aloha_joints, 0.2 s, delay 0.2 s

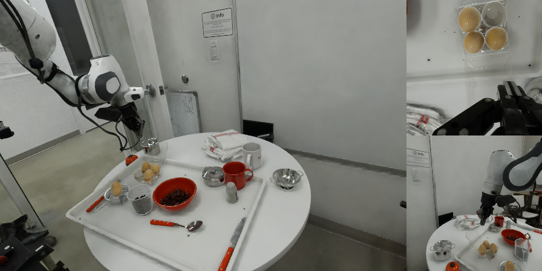R joints 22 38 -4 -100 -1 149 22, 684 218 207, 20 2 -98, 3 100 2, 0. Camera 133 -518 585, 73 53 -43, 53 -84 -13
[0.381, 0.660, -0.074, -1.742, -0.019, 2.607, 0.381, 0.00]

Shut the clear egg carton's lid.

[0.316, 0.887, -0.052, -1.359, -0.033, 2.508, 0.247, 0.00]
